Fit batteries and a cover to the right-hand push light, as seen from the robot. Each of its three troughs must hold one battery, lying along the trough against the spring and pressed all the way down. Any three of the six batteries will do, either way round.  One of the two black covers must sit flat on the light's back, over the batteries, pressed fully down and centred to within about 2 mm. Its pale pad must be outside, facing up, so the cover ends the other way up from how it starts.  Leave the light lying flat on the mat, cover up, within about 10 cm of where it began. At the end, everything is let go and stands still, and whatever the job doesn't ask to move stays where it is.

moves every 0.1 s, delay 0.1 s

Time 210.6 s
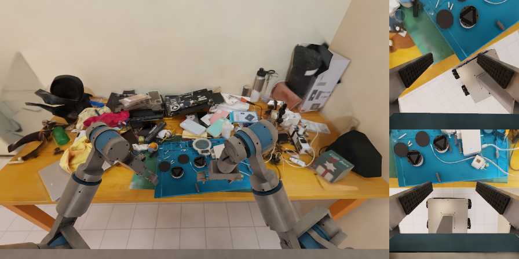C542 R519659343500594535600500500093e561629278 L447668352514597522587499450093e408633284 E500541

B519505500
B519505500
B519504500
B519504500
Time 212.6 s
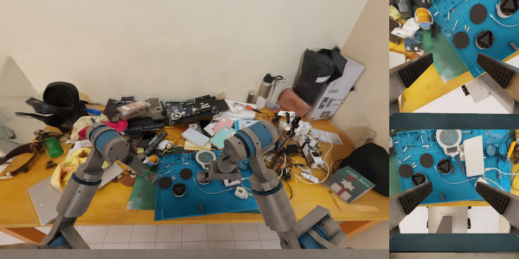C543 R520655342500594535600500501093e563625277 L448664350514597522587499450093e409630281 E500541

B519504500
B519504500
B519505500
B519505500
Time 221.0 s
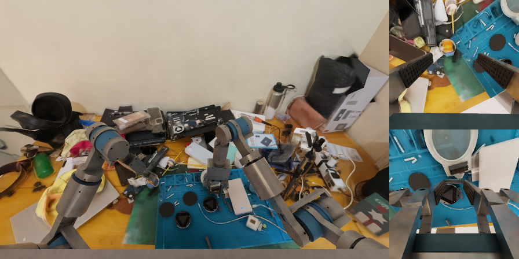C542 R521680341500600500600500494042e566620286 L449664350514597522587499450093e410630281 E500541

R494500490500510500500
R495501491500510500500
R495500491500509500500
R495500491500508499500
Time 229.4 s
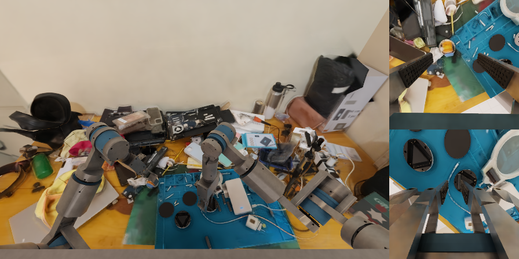C542 R511679324501600501559499581029e574618292 L449664350514597522587499450093e410630281 E500541

R501510464500517500500e497523472
R501510456500521500500e496526465
R502507455500524500500e496524463
R503504456500524501500e496522462
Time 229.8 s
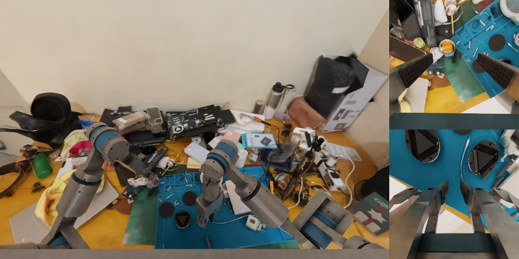C542 R512682308501600501580498560029e573627281 L449664350514597522587499450093e410630281 E500541

R504502461500522501500e497518465
R503501470499518501500e497513472
R502500482499511500500e498507483
R501500493500504500500e499503493
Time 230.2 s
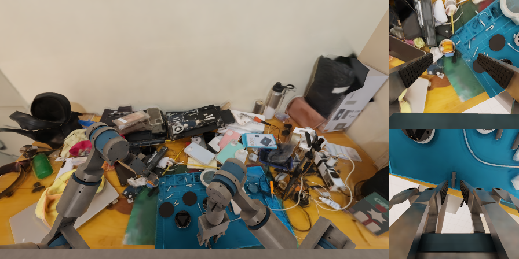C542 R513683294500600500594500534029e571634268 L449664350514597522587499450093e410630281 E500541

hold
hold
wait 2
R499505502
R499511504
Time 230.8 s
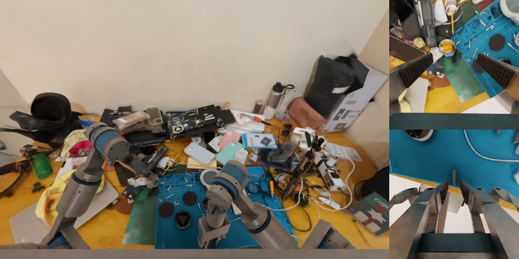C542 R513683293500600500595500531029e571634266 L449664350514597522587499450093e410630281 E500541

R499513504
R499513504
R499513502
R500513501e508501502
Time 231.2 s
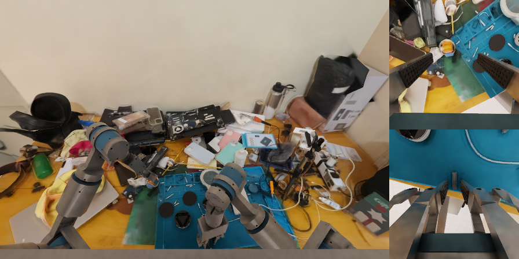C542 R512687295500600501595500531029e572635266 L449664350514597522587499450093e410630281 E500541

R500509500e507500504
R500506501
R500503501500500500479
R500502501500501500479
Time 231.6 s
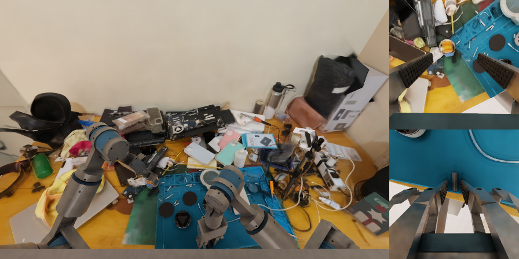C542 R512690295500600500595500531027e574635266 L449664350514597522587499450093e410630281 E500541

R502501501500501500484
R500500500500500500500 B500500500
R500500500
hold
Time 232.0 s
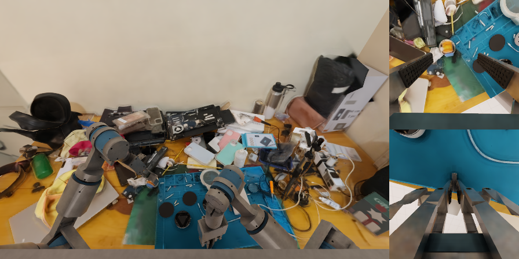C542 R512690295500600501595499532010e574635266 L449664350514597522587499450093e410630281 E500541

hold
hold
R500494500
R500488500499501501500
R499486501
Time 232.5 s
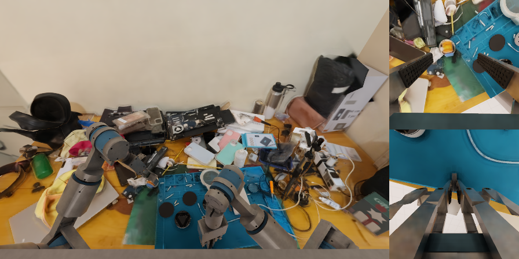C542 R513689295500600501595499532010e574635267 L449664350514597522587499450093e410630281 E500541

R499486501
R499485500
R500486500
R500486500e499494512
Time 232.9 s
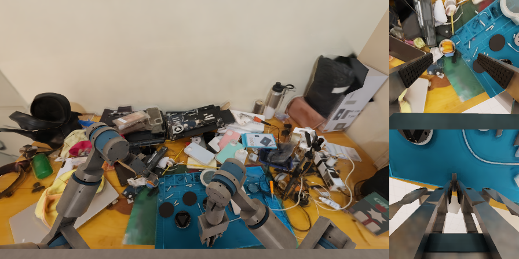C542 R512683295500600500595500531010e572633269 L449664350514597522587499450093e410630281 E500541

R499488500e500494513
R500493501
hold
hold
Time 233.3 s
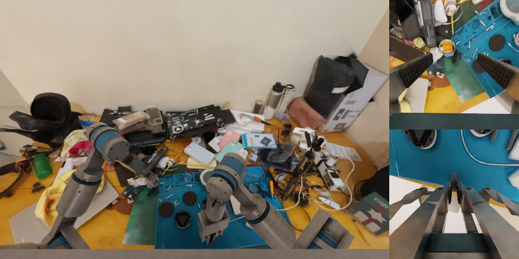C542 R512679295500600500595500531010e571631273 L449664350514597522587499450093e410630281 E500541

hold
R501501511500504500500e500498504
R505505537500512499500e502493514
R512507565500520499500e505486525
R518506578501524500500e506483529
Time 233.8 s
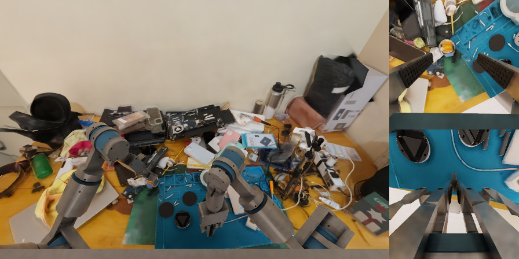C542 R514680306500600500598500519010e572629276 L449664350514597522587499450093e410630281 E500541

R520503571501522500500e506483526
R514502545500515500500e504488518
R506500519500506500500e502495508
R501500504
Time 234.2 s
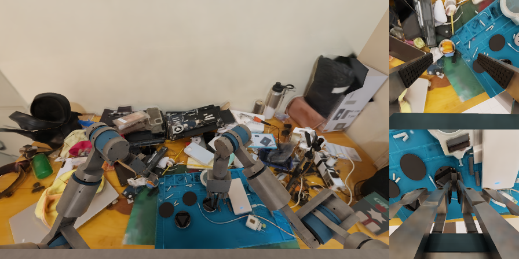C542 R520682330501600500600499492010e574624285 L449664350514597522587499450093e410630281 E500541

hold
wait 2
R500501500
R499502500
R498503500
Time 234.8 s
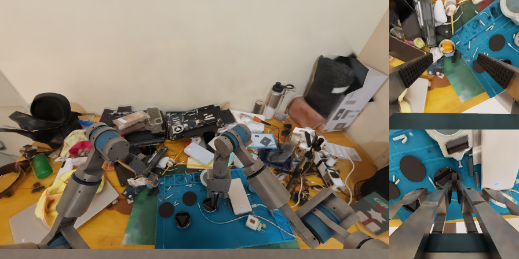C542 R520682330501600500600499492010e574623286 L449664350514597522587499450093e410630281 E500541

R499503500501500501500
R500503500
R500504500
R500503500e504498504
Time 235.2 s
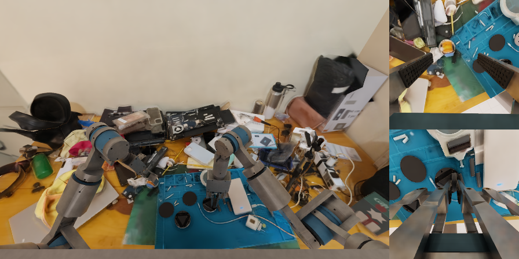C542 R520683330500600501600500492010e574624285 L449664350514597522587499450093e410630281 E500541

R500501500500500500513e504498505
R501500501500500500513
R500500500500500500510
hold
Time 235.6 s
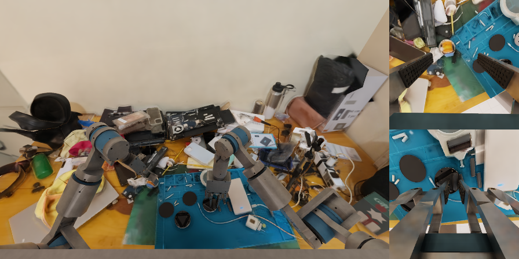C542 R520684330500600501600500493020e575624286 L449664350514597522587499450093e410630281 E500541

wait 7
R500498500
R500496500
R506497502499501499500
R512499504
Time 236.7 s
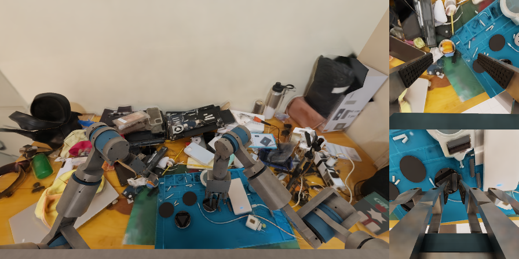C542 R520683331500600501600500492021e576623286 L449664350514597522587499450093e410630281 E500541

R514499505
R508499503
R502502499
R500504497
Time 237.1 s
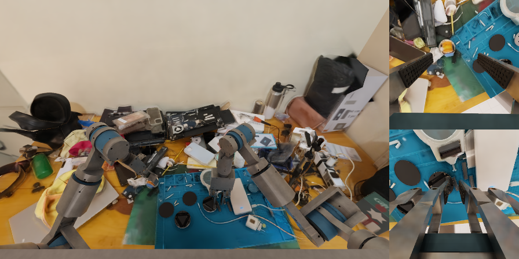C542 R524683332501600500600499491021e578623287 L449664350514597522587499450093e410630281 E500541

R500504497
R500503497
R500504497
R501505498e505500501
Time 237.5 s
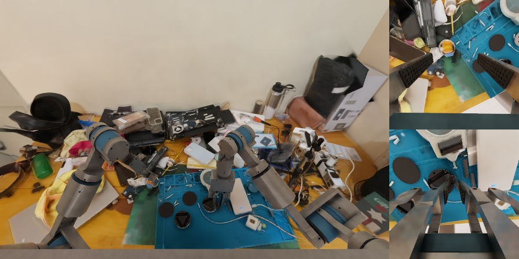C542 R524684331501600500600499491021e578624286 L449664350514597522587499450093e410630281 E500541

R501505499e506500502
R500505500
R500503500
hold
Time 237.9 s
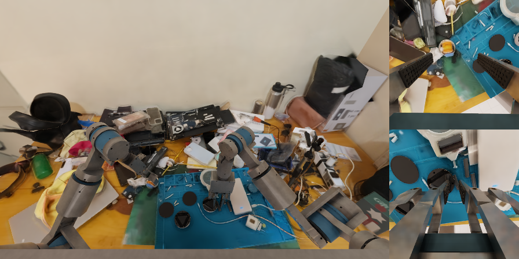C542 R524685331500600500600500492021e579624286 L449664350514597522587499450093e410630281 E500541

R500495500
R500489500
R500492500
R500494500500500500534
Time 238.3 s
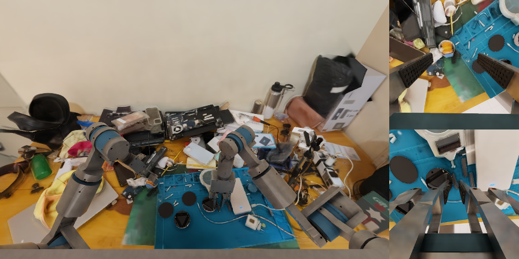C542 R524684330501600500600499492021e579624287 L449664350514597522587499450093e410630281 E500541

R500493500500500500534
R500495506500498500522
R500498512500495500505
R500499514500495500500
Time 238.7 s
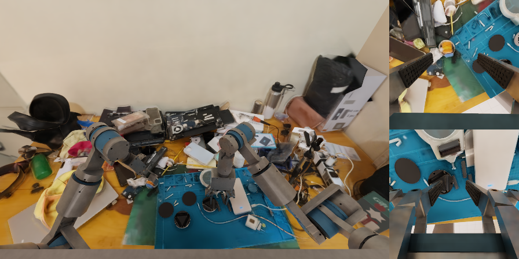C542 R524681332501600500600499493054e579622289 L449664350514597522587499450093e410630281 E500541

R500499515500495500500
R500500515500494500500
R500499513500495500500
R500499510500496500500
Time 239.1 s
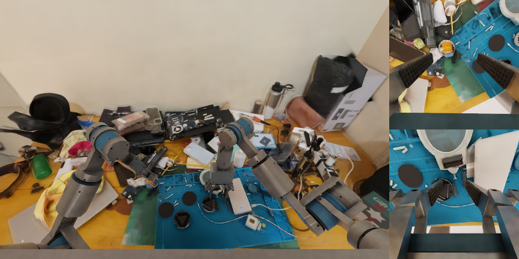C542 R524681338501600500600499502054e579619292 L449664350514597522587499450093e410630281 E500541

R500500509500496500500
R500500510500496500500
R500499510500496500500
R500499509500497500500
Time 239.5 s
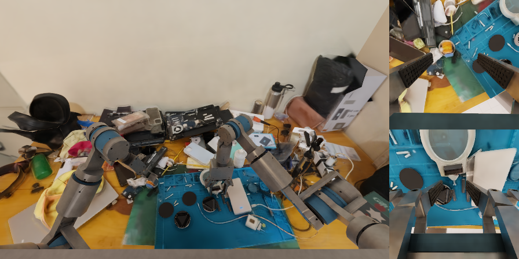C542 R524681342501600500600499508054e578616295 L449664350514597522587499450093e410630281 E500541

R500499508500497500500
R500500507500497500500
R500500506500498500500e495500498
R500500505500498500500e494500498
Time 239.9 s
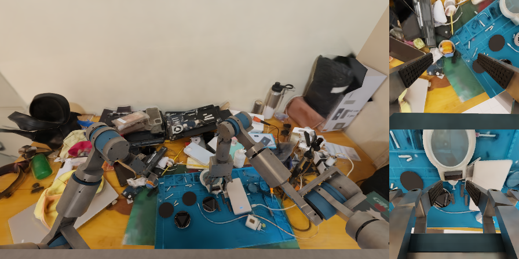C542 R524681346501600500599499513054e578614296 L449664350514597522587499450093e410630281 E500541

R500500504500498500500
R500499504
R500499505500498500500
R500500504
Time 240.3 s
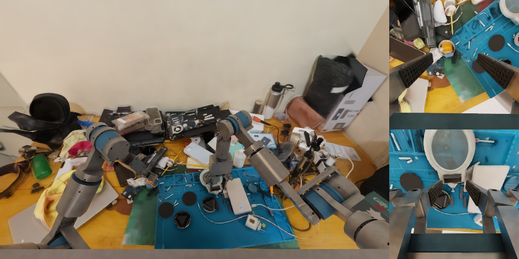C542 R525681347501600500599499515054e576614296 L449664350514597522587499450093e410630281 E500541

R500500503
R500500503500498500500
R500500504
R500500503e495502497
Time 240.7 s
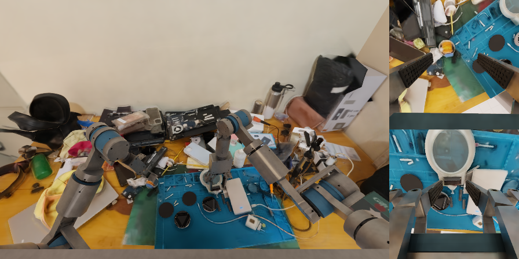C542 R525681349501600500598499518054e576613297 L449664350514597522587499450093e410630281 E500541

R500501501e495504495
R499503499
R500503499
R500503499
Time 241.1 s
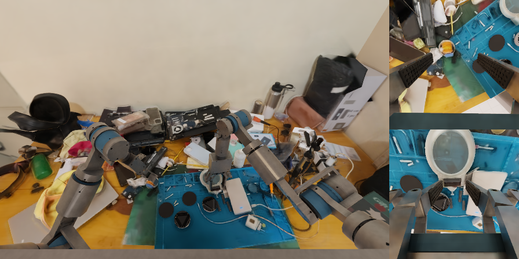C542 R524681350501600500598499518054e574613296 L449664350514597522587499450093e410630281 E500541

R500504500
R500504500
hold
hold
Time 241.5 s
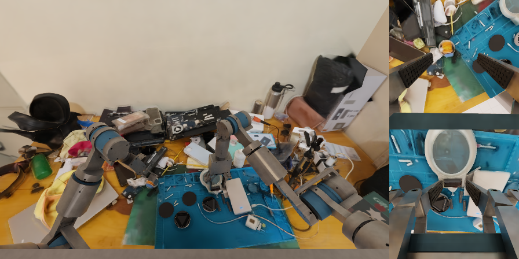C542 R524683350501600500598499518054e574614296 L449664350514597522587499450093e410630281 E500541

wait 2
R499502500500499500500
R497504499501498501500
R498504499
R500504500
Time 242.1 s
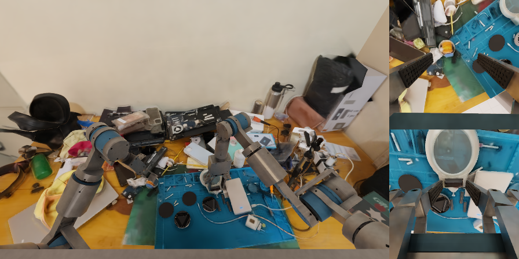C542 R523684349500600501598500520054e574614295 L449664350514597522587499450093e410630281 E500541

R500504500
R500504500
R500503500500500500486
R500501500500500500486
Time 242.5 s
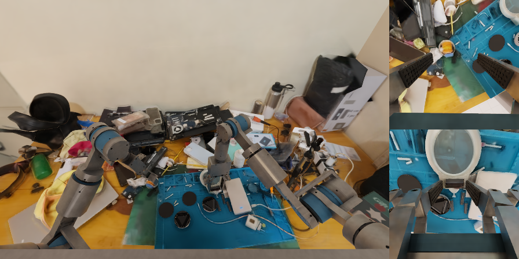C542 R523685349500600501598500520051e575615295 L449664350514597522587499450093e410630281 E500541

R500500500500500500491
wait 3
R500498499
R500495499
R500490499
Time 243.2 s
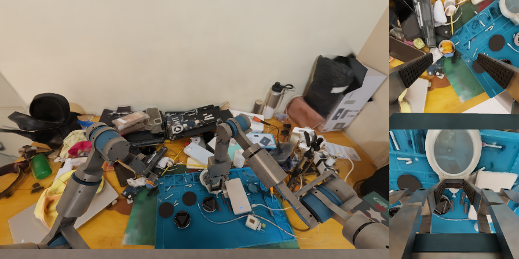C542 R523685349500600501598500520043e575615295 L449664350514597522587499450093e410630281 E500541

R500487499
R500488500
R500494500
Re495500498
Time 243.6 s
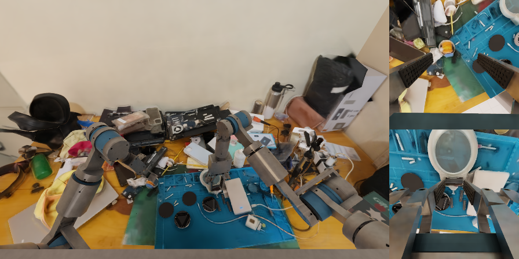C542 R524681349500600501598499520042e574614296 L449664350514597522587499450093e410630281 E500541

Re495501497
hold
hold
hold
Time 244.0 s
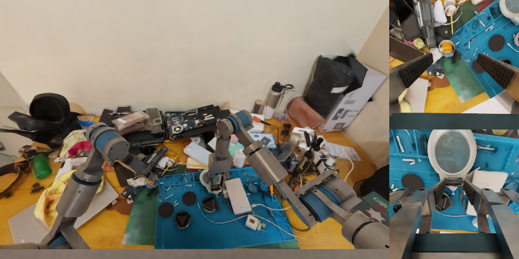C542 R524681349500600501598499520042e574614295 L449664350514597522587499450093e410630281 E500541

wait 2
R497500495500498500500
R494500490500495500500
R493500488499495500500
R493500488499495500500
R494500490500495500500
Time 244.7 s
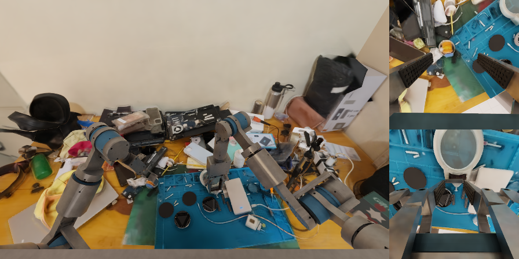C542 R521680346500600500597500525042e573615294 L449664350514597522587499450093e410630281 E500541

R495501491500496500500
R495501492500497500500
R495500493500497500500
R496500494500497500500
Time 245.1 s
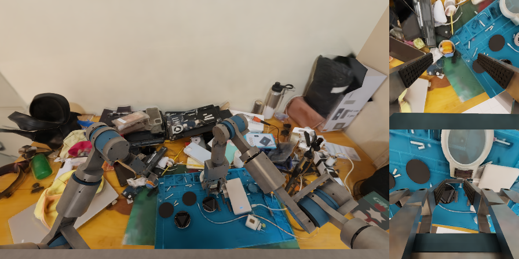C542 R519681342500600501595500531042e572617293 L449664350514597522587499450093e410630281 E500541

R497500494500497500500
R497500494
R497500495500498500500
R497500496
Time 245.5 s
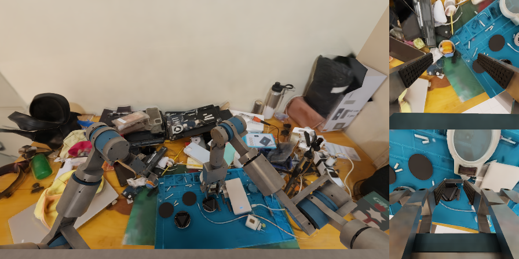C542 R518680340500600501594500534042e572617292 L449664350514597522587499450093e410630281 E500541

R497500496500498500500
R498500496
R498500496500499500500
R498501497500498500500
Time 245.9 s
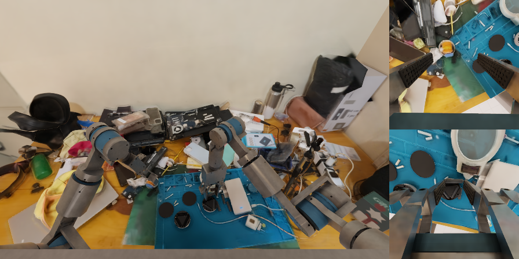C542 R517680338500600501593500537042e571618291 L449664350514597522587499450093e410630281 E500541

R498501497
R498500497
R498500497500499500500
R498500497500498500500
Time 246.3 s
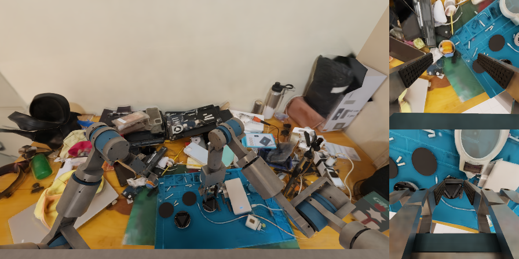C542 R516681337500600501592500538042e571618291 L449664350514597522587499450093e410630281 E500541

R498500497
R498500497500499500500
R499500498
R498500497500498500500
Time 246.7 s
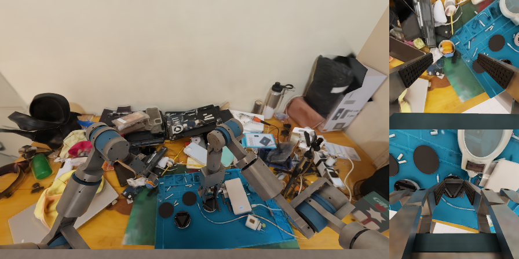C542 R515681335500600501592499540042e571618290 L449664350514597522587499450093e410630281 E500541

R499500498
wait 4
R500501499
R499502499
R499503499
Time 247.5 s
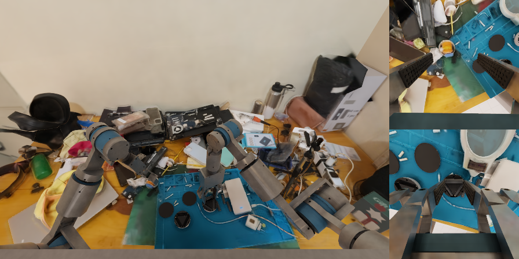C542 R515681334500600501591500542042e571619290 L449664350514597522587499450093e410630281 E500541

R500504499500499500500
R500503499
R500503500
R500503500
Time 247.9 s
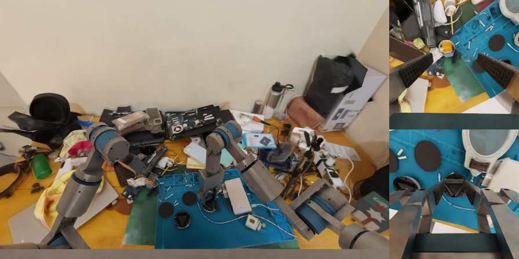C542 R514682334500600501590500543042e571619289 L449664350514597522587499450093e410630281 E500541

R500503500
R500501500500500500512
R500500500500500500512
R500501500500500500508
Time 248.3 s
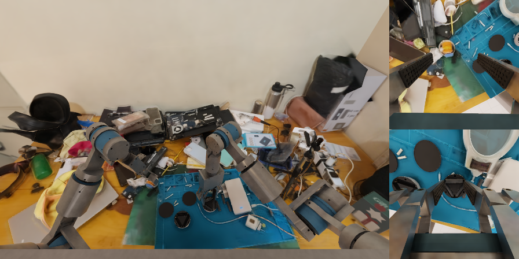C542 R514683334500600501590500543048e571619289 L449664350514597522587499450093e410630281 E500541

R500501500
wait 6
R500497500
R500494500
R500496500500522500470
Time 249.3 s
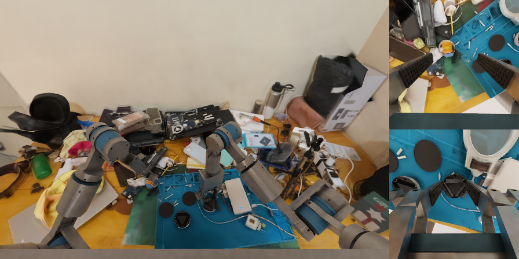C542 R514682334500600500590500543052e570620289 L449664350514597522587499450093e410630281 E500541

R500499500500545500470
R500500498499550500480
R500500499499550500500
R499500499500550500500
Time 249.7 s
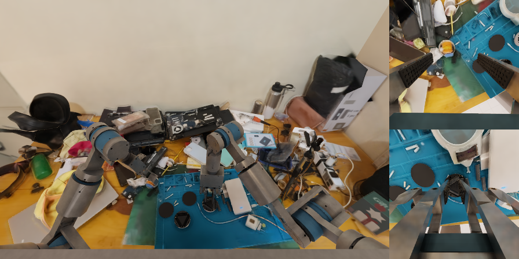C542 R515681334500600500598500480021e566620286 L449664350514597522587499450093e410630281 E500541

R499500499500550500500e494502494
R500500499500549500500e496501496
R500500500500549500500
R497501504500527500500
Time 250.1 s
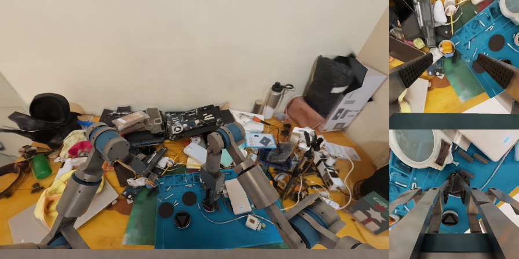C542 R515682334500600500555500417021e563621283 L449664350514597522587499450093e410630281 E500541

R494502509500505500500
R493502511e503491514
R494501510e505491515
R497501508
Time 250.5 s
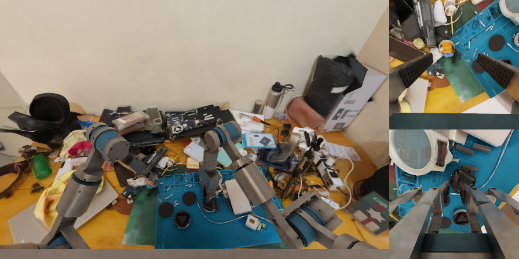C542 R512682337500600500543500410021e561619284 L449664350514597522587499450093e410630281 E500541

R499502504
R502503502
R503503502
R502503502e509499506
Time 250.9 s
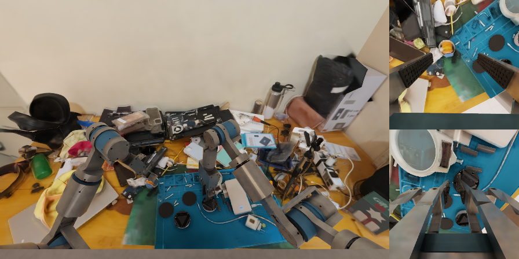C542 R512683339500600500543500410021e562618286 L449664350514597522587499450093e410630281 E500541

R501504501e509499507
R502504502
R501505501
R500505500
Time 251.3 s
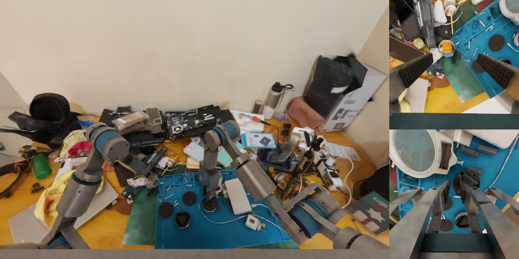C542 R512684339500600500543500410021e564618287 L449664350514597522587499450093e410630281 E500541

R500503501
R500502501
R500495500
R500490500
R501493500e505497507
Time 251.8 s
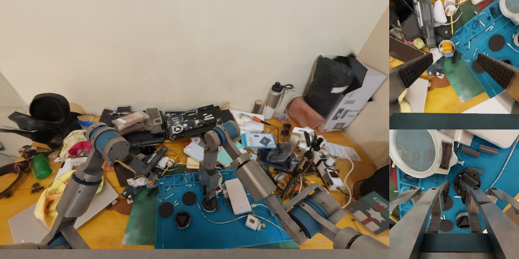C542 R513684339500600500543500410022e564618287 L449664350514597522587499450093e410630281 E500541

R500494500500500500540e506497507
R501492501500500500540
R500495500500500500540
R500499500500500500526
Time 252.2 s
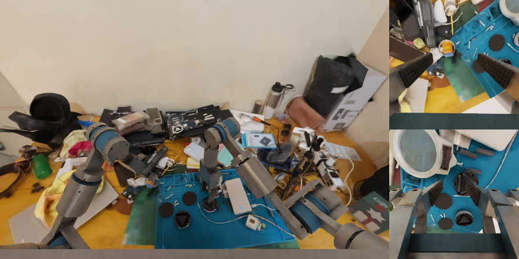C542 R513682339500600500543500410059e566617289 L449664350514597522587499450093e410630281 E500541

R500500500500500500514
R500500500500500500505
hold
hold
